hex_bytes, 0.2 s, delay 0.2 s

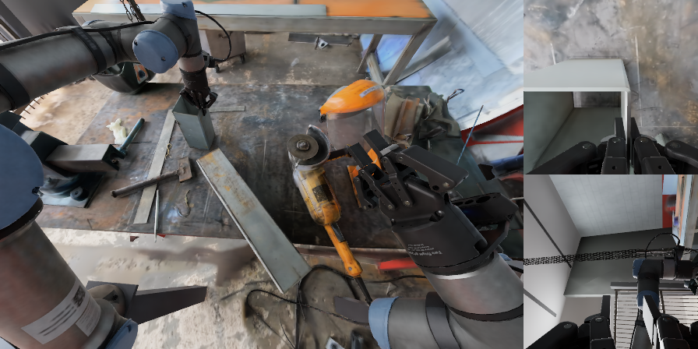R 142 213 167, -48 -22 85, -21 97 14, 30. L -241 473 551, -12 99 -1, 98 12 -14, 5. Camera 655, -3 87 50, 100 3 0

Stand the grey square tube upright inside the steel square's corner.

800800800800800800A72800800800800800800B9C
